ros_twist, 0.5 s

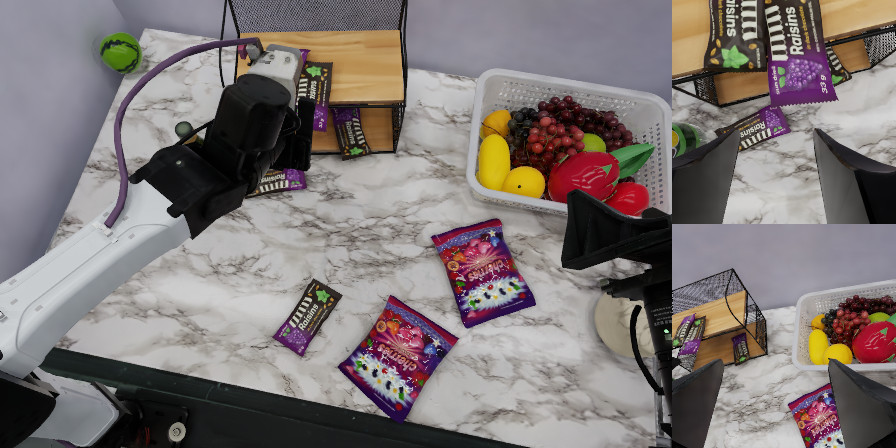R 331 -267 394, 99 12 -8, 9 -95 -30, 86. L 460 116 210, 83 -5 -56, -5 -100 1, 61. Camera 134 -29 779, 32 7 -94, 18 -98 -1

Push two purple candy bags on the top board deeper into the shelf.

right_twist: {linear: {x: 0.000, y: 0.000, z: 0.000}, angular: {x: 0.00, y: 0.00, z: 0.00}}
right_gripper: {position: 0.086}
left_twist: {linear: {x: 0.060, y: 0.003, z: -0.001}, angular: {x: 0.01, y: 0.02, z: 0.01}}
left_gripper: {position: 0.060}
